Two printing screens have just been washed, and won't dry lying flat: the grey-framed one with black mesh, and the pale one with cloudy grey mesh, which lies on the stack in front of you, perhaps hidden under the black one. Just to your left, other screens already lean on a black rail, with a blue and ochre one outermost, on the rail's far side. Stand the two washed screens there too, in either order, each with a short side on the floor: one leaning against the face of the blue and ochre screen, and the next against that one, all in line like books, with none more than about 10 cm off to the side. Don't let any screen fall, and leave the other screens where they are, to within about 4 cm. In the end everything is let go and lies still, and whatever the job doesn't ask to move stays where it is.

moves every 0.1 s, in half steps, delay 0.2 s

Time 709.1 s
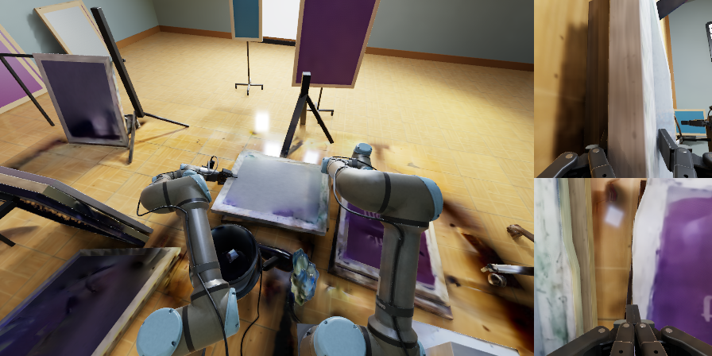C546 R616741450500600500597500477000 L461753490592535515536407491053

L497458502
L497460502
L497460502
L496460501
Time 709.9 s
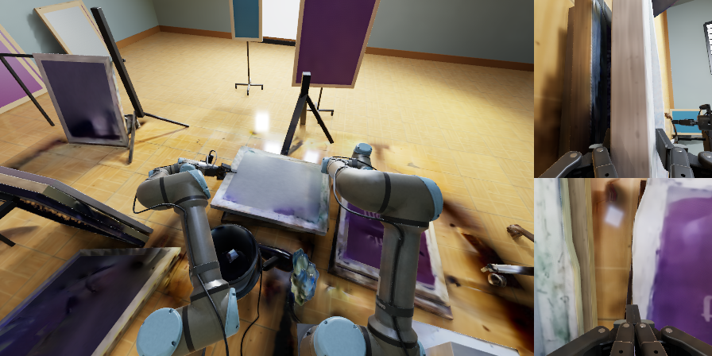C546 R616741450500600500597500477000 L461741490593535515536407491048

L494458502
L497458502501498502460
L496458501501498502460
L496458501501498502460
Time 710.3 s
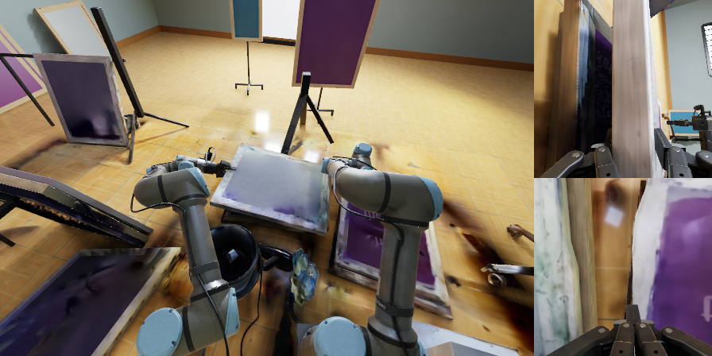C546 R616741450500600500597500477000 L461735490593535516536407492045

L494458499
L494460499
L494460499
L494460499
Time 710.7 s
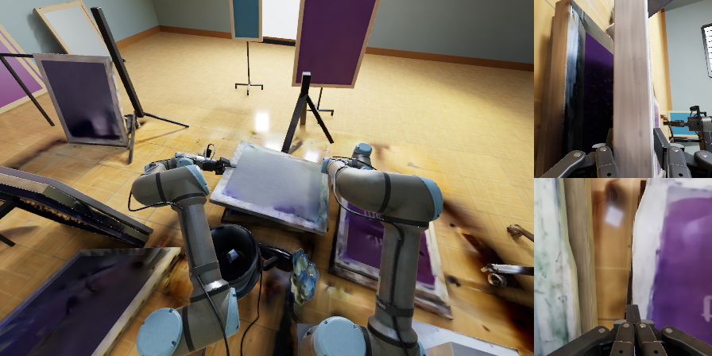C546 R616741450500600500597500477000 L460729489592535516537407492043

L494458499
L494458499
L496460498
L496460498
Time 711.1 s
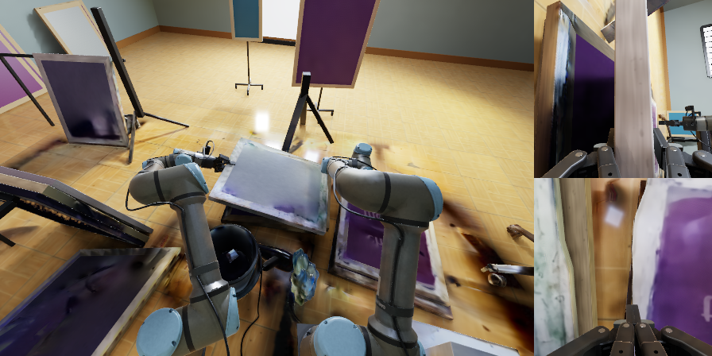C546 R616741450500600500597500477000 L460722489592535516537407492040

L496460498502498499490
L494458499
L494458499
L494458499
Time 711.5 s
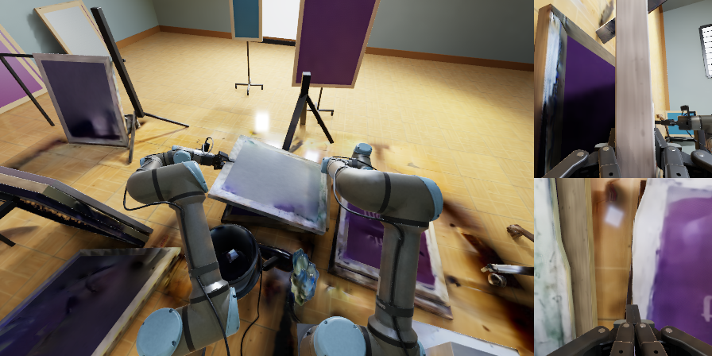C546 R616741450500600500597500477000 L460717488592535517536407492038

L495460496
L495460496
L495458496501498502490
L496458498
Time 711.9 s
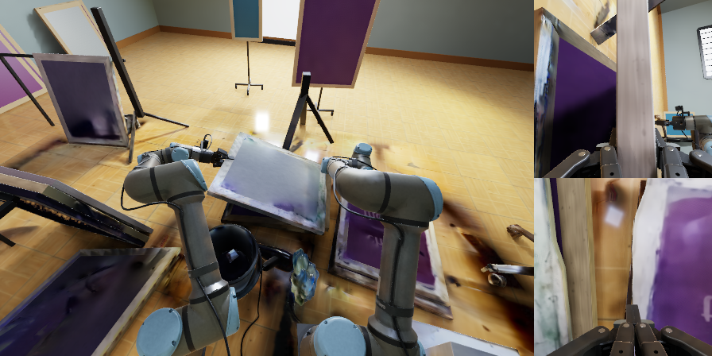C546 R616741450500600500597500477000 L460711487592534517536407492036

L495458496
L495460496502498499490
L495462496
L496462498501498502490
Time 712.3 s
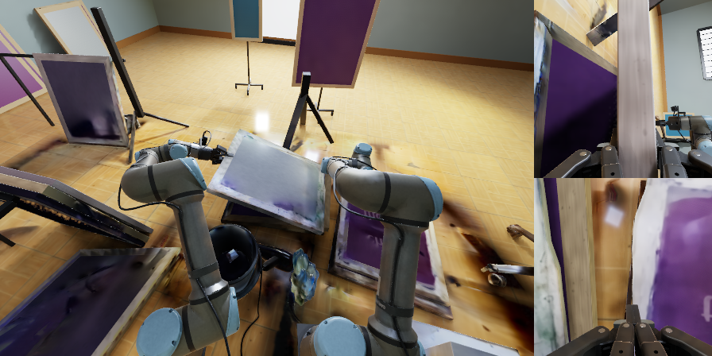C546 R616741450500600500597500477000 L459705486592535518537407493035

L496458498502498503490
L497458495503498505490
L497458495503498505490
L497460495502498506490
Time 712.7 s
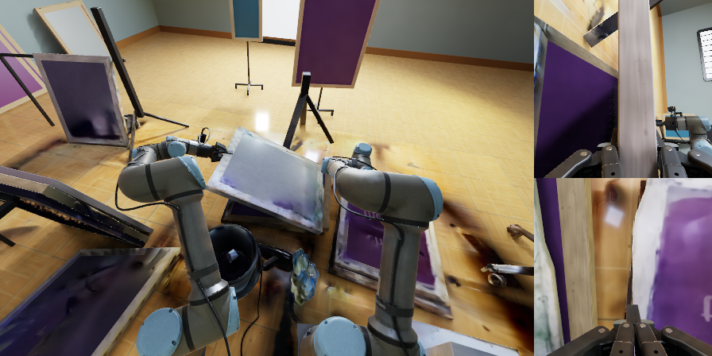C546 R616741450500600500597500477000 L459700485591536519538408493034

L497458495502498506490
L497464495
L497464495503498505490
L497464495503498505490
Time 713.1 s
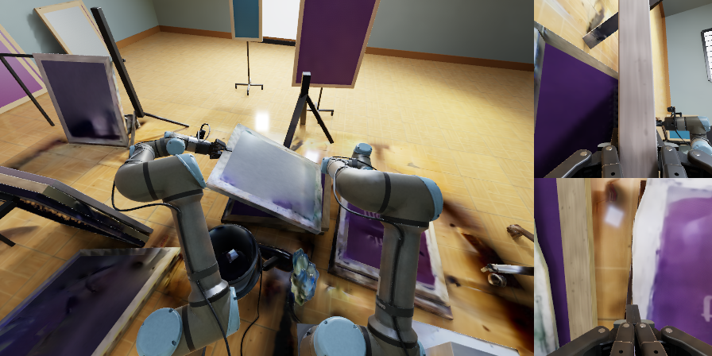C546 R616741450500600500597500477000 L459694484590539520541409493034

L497460492503498508490
L498460494503498508490
L498460494503498508490
L498460494503498508490
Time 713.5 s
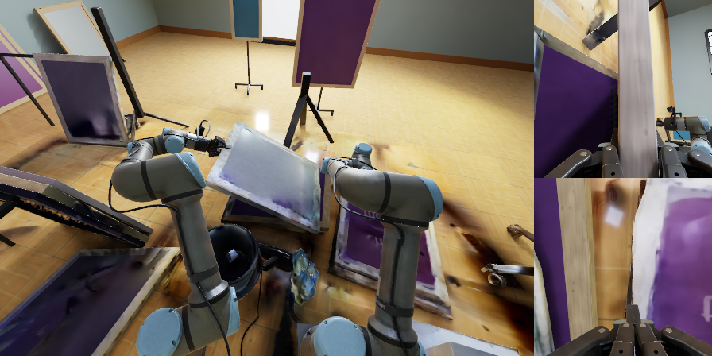C546 R616741450500600500597500477000 L458689483588542521545411492034

L498468494503498505490
L498466494503498505490
L498466494502498506490
L498458494503498508490
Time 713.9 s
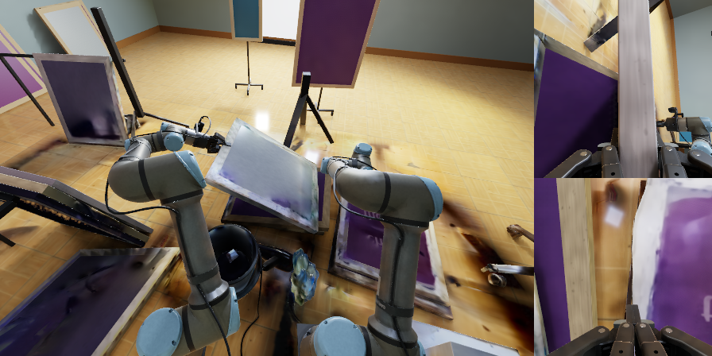C546 R616741450500600500597500477000 L458684482586545523548413492034

L499460491503498508490
L499460491503498508490
L499460491503498508490
L499470496
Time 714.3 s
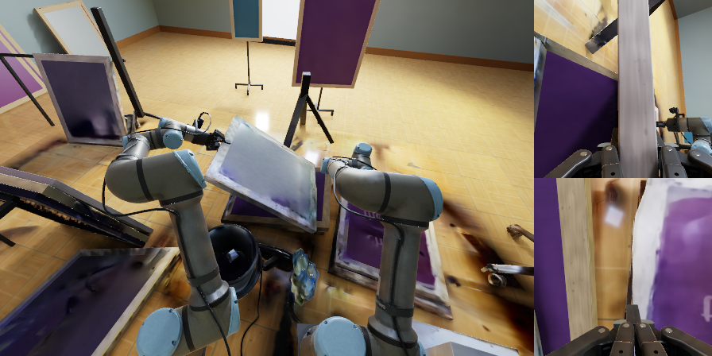C546 R616741450500600500597500477000 L458678480584549524552415492034

L498472494503498505490
L500468493502498506490
L499460491503498508490
L499460491503498508490
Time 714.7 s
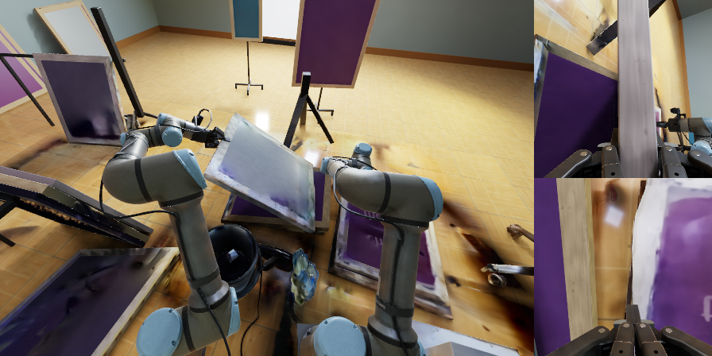C546 R616741450500600500597500477000 L458674479582552525555417492034

L499460491503496508490
L499462491503496508490
L500462490503498508490
L499462488503498508490
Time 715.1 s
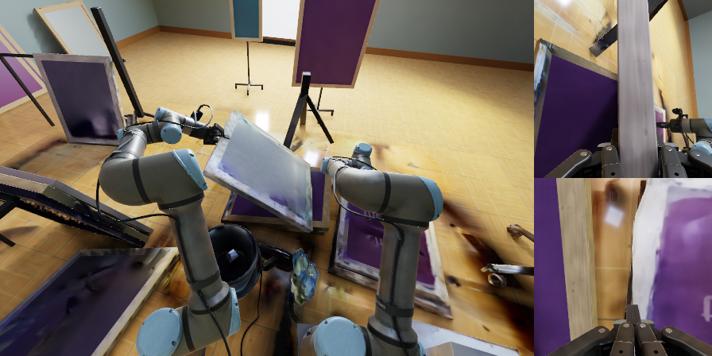C546 R616741450500600500597500477000 L458668477579556527559420493034

L499460488501498509490
L500460490501496509490
L499460491501498509490
L499464491503498508490
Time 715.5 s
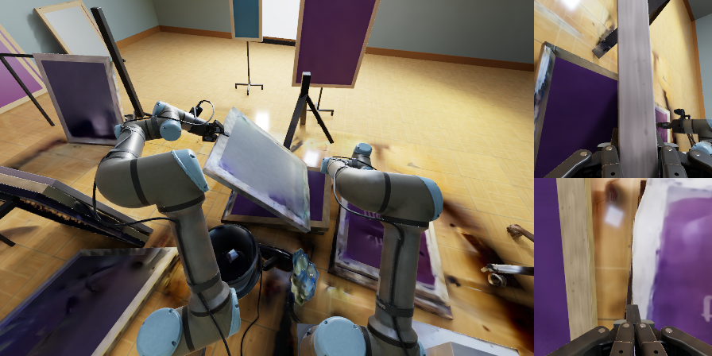C546 R616741450500600500597500477000 L458663475575559528563423493034

L499466491503498508490
L500464490503496508490
L499462488503496508490
L499462488503496508490
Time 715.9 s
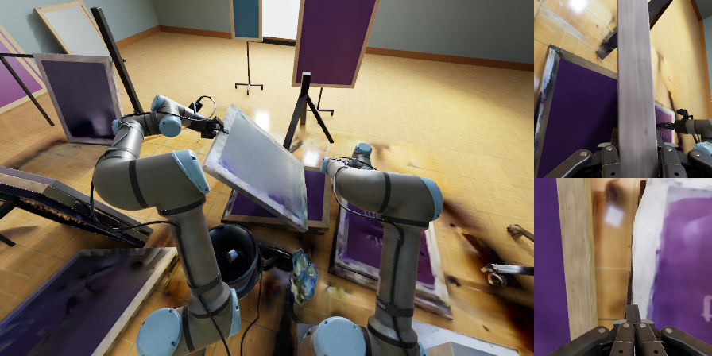C546 R616741450500600500597500477000 L458657473571563530568427494034

L499462488503498508490
L500468490503498508490
L500468490503498508490
L500464490503496508490
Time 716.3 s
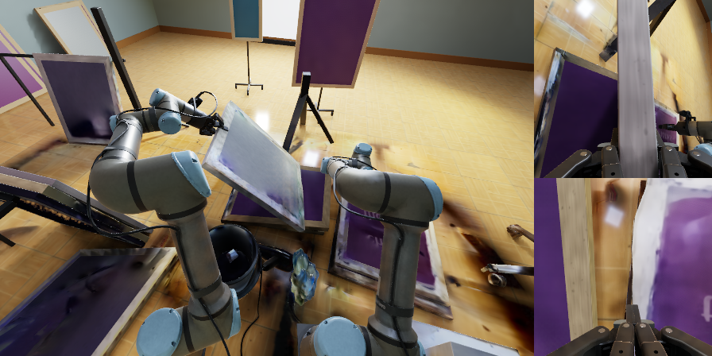C546 R616741450500600500597500477000 L457653471568566531571429495034

L499462488501496509490
L499462488501496509490
L501462487502498510490
L501460487502496510490
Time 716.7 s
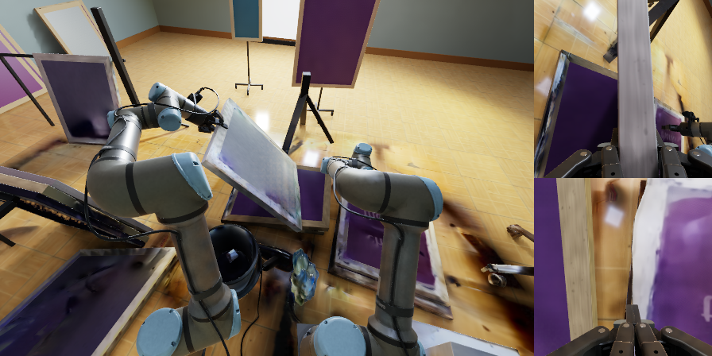C546 R616741450500600500597500477000 L457648469564569533574433496034

L501460487502496510490
L498460487502496510490
L498460487502496510490
L499464488503496508490
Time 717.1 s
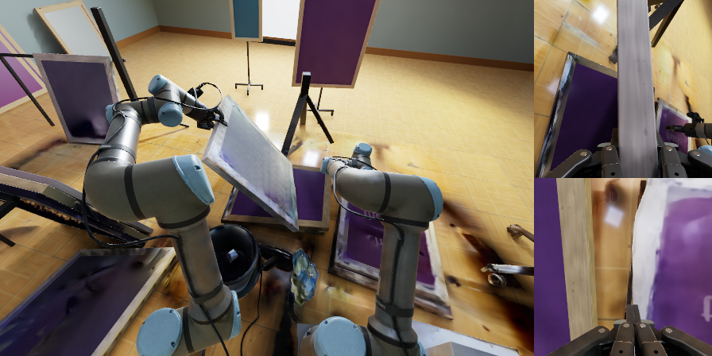C546 R616741450500600500597500477000 L457643467559573535578438498034

L502466489503496508490
L501464487502496510490
L501462484501496512490
L500460486501496512490
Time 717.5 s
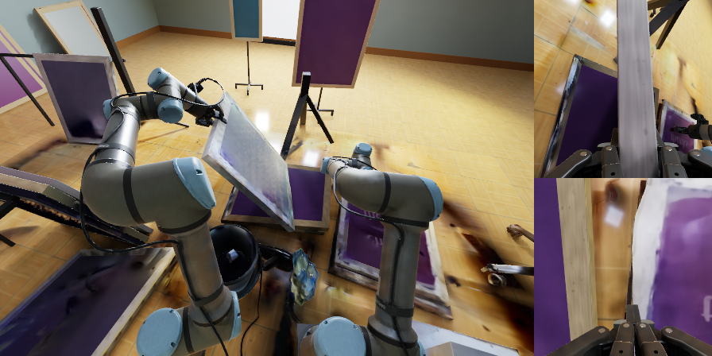C546 R616741450500600500597500477000 L457638465554576536582443500034

L500470490503496508490
L493472493502496506490
L484472491503496505490
L478468489502496506490
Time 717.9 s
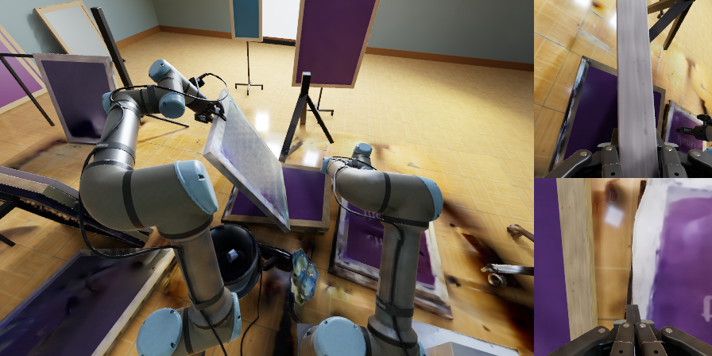C546 R616741450500600500597500477000 L457634463548579538585447502034

L478468489502496506490
L478468489501496504490
L476466490501496504490
L480470492
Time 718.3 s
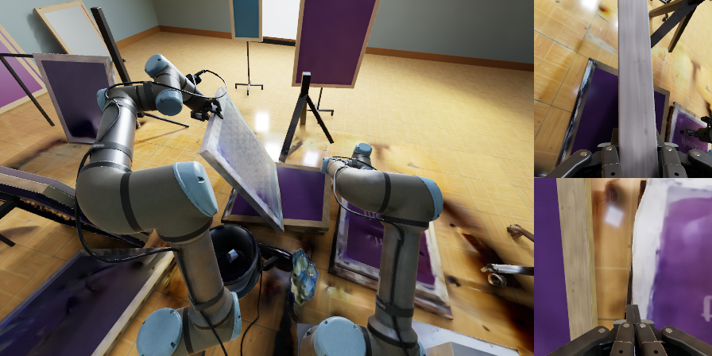C546 R616741450500600500597500477000 L453630461545581539587450504034

L483472493502498506490
L483470490502498506490
L478466489502496506490
L478464489503496505490
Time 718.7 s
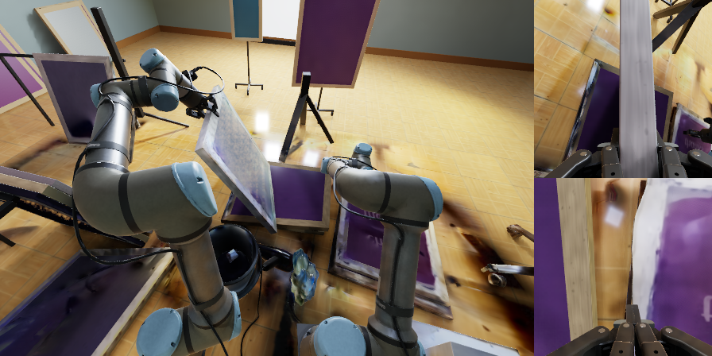C546 R616741450500600500597500477000 L450627460541582539588453506035

L478466489502496506490
L479464488502496506490
L482470491
L482470491502496503490
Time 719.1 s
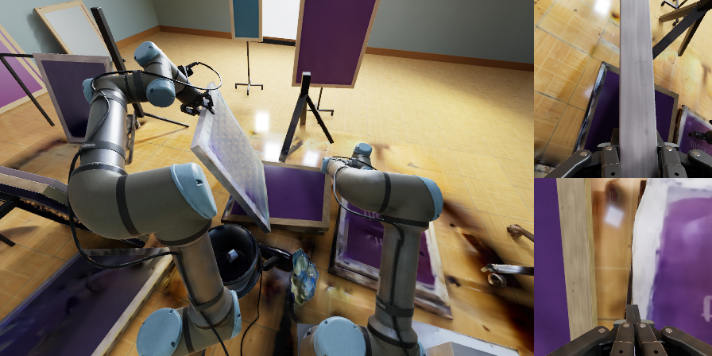C546 R616741450500600500597500477000 L445622458537584540590456508035

L482470491502496506490
L479466488502496506490
L479466488502496506490
L479466488502496503490
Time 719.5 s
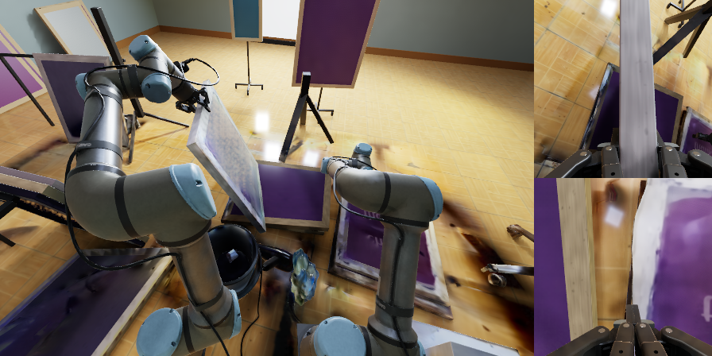C546 R616741450500600500597500477000 L442619456534585540591459510035

L478466489502496506490
L482470491
L489478495
L499486498
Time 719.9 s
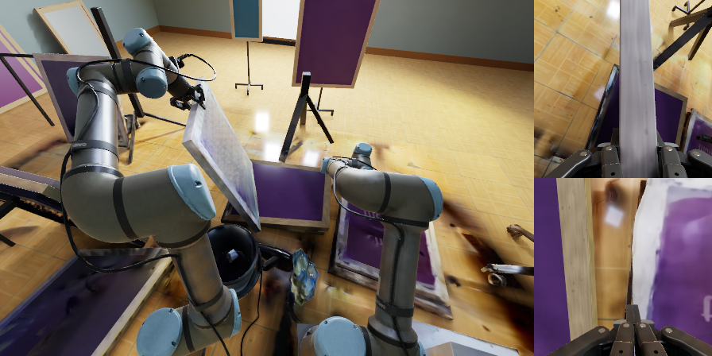C546 R616741450500600500597500477000 L438615454530586541592462512035

L502488499
L502488499
L502490499
L502494499
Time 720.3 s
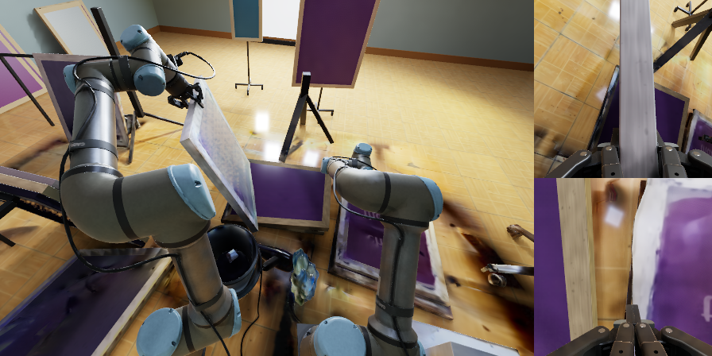C546 R616741450500600500597500477000 L438614454530586541592462512035

hold
hold
hold
hold
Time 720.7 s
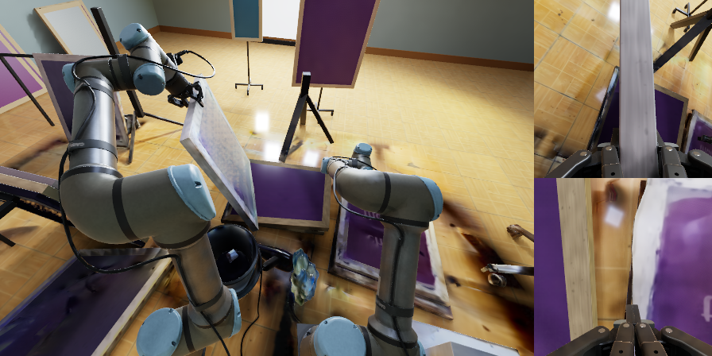C546 R616741450500600500597500477000 L438613454530586542592462512035

L488500496499496503490
L477500494499494503490
L465498492499492503490
L465498492499492503490
L467498491499492503490
L467498491501492504490
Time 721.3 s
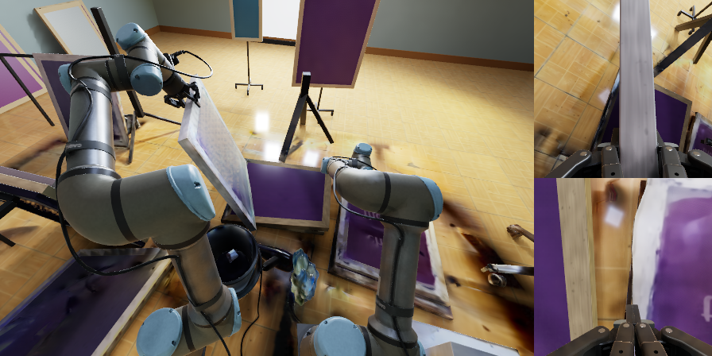C546 R616741450500600500597500477000 L433613453528586543592463516035

L467498491499492503490
L467496491501492504490
L467498491499492503490
L468496493499492503490
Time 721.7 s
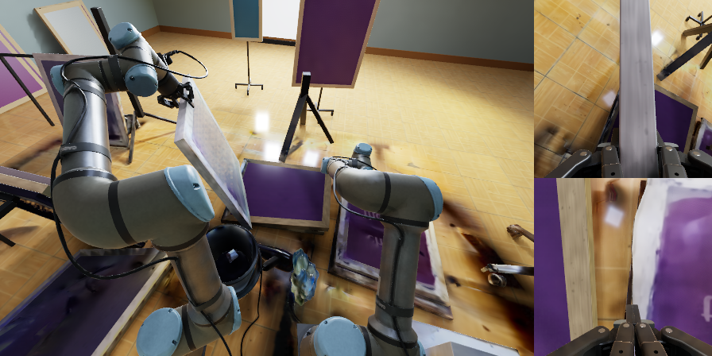C546 R616741450500600500597500477000 L427612451524587544591465521035

L465498492499492503490
L465498492499492503490
L464498491501492504490
L467498491499492503490
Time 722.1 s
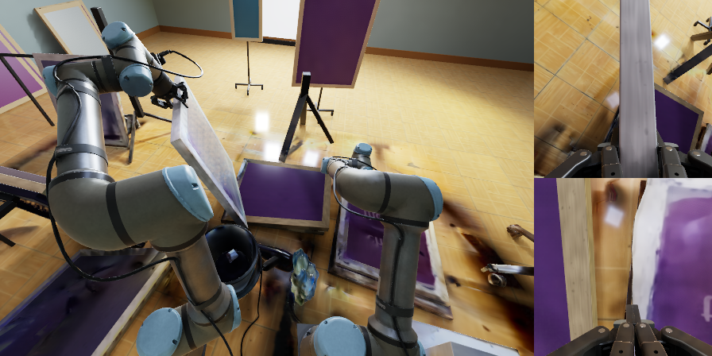C546 R616741450500600500597500477000 L422612450520587545591466525035

L467498491501492504490
L468498493499492503490
L467498491499492503490
L465498492499492503490
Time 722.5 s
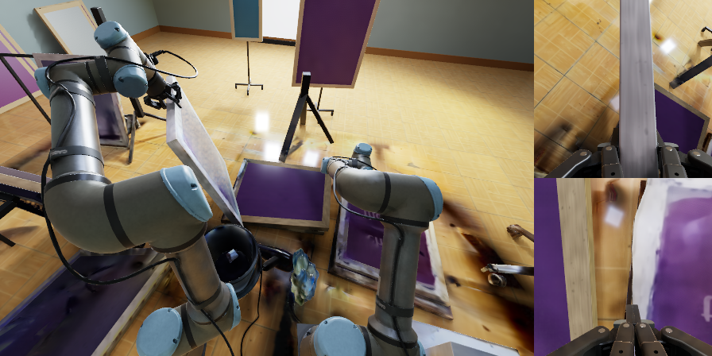C546 R616741450500600500597500477000 L416612448516587546590468529035

L465498492499492503490
L465500492498492504490
L465500492499492503490
L467500491499492503490
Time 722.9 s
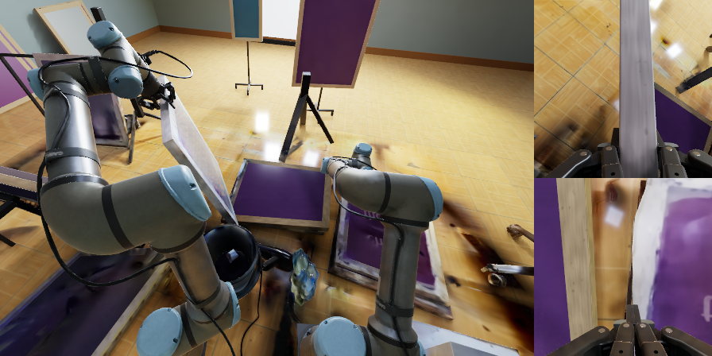C546 R616741450500600500597500477000 L410611447513588546589469534035

L465498492501492504490
L468500493499492503490
L467500494499492503490
L468502496499492503490
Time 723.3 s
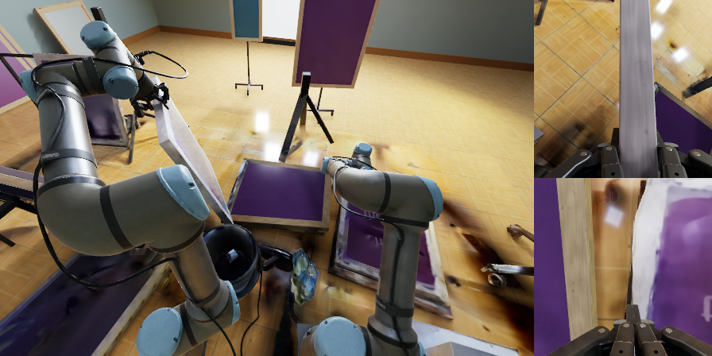C546 R616741450500600500597500477000 L404611445509588546588471538035

L467500494499492503490
L465500495499492503490
L465502492498492501490
L465502492499492503490
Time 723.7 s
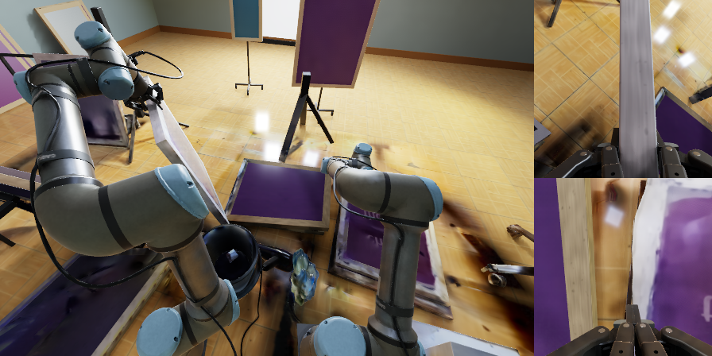C546 R616741450500600500597500477000 L399611444506588546586472543035

L464502493499490503490
L468504496499492503490
L468502496499492503490
L466504497501492502490
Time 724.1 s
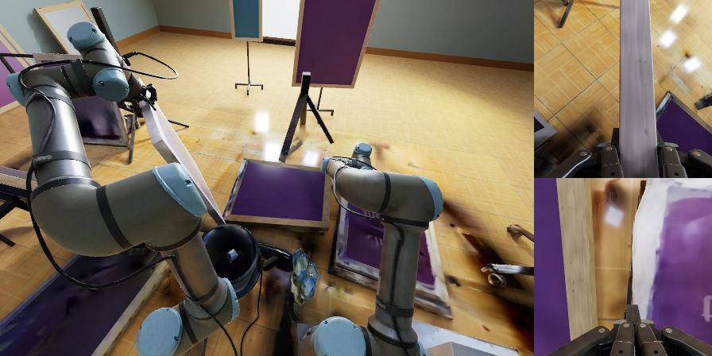C546 R616741450500600500597500477000 L393612443502589546584473547035

L463506496500492500490
L465508495498492501490
L465506495498492501490
L463506496498490501490
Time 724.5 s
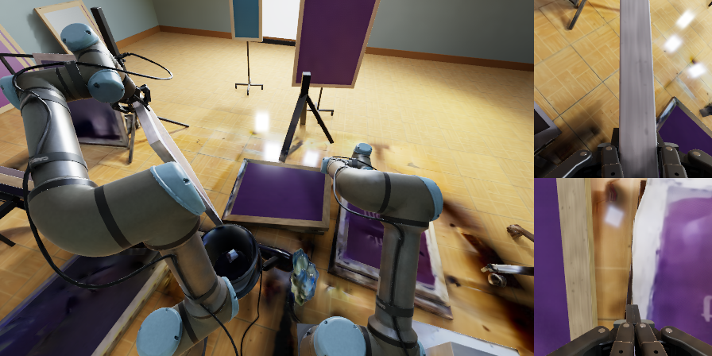C546 R616741450500600500597500477000 L387612442500589546582473551035

L462506497500492500490
L467508498498492501490
L466508497499492503490
L466510497498492501490
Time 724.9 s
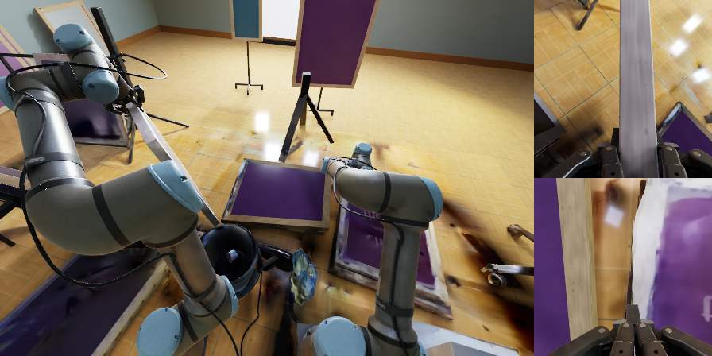C546 R616741450500600500597500477000 L381613441497589546579474555035

L462508497501492502490
L464508498498492501490
L464508498498492501490
L464508498498492501490
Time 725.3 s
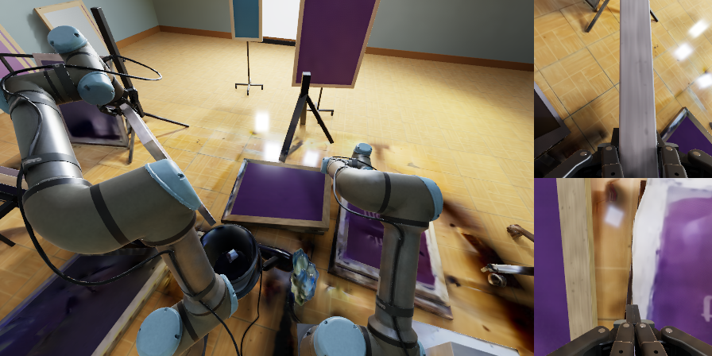C546 R616741450500600500597500477000 L376614440494589546576475559035

L463510496500492500490
L464508498500492500490
L466510497498492501490
L466510497498492501490
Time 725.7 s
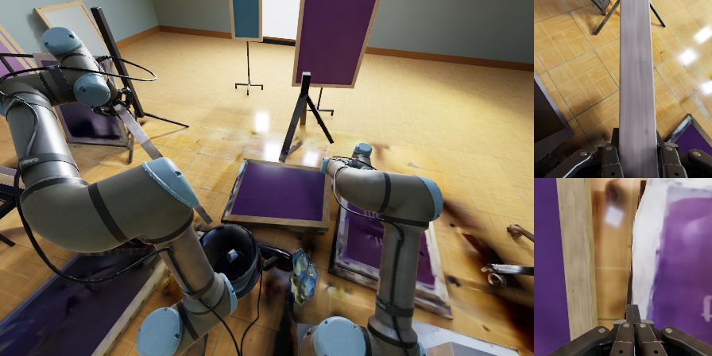C546 R616741450500600500597500477000 L370615440492589545573475563035

L463508496498492501490
L462508497500492500490
L464508498500492500490
L463508496498492501490
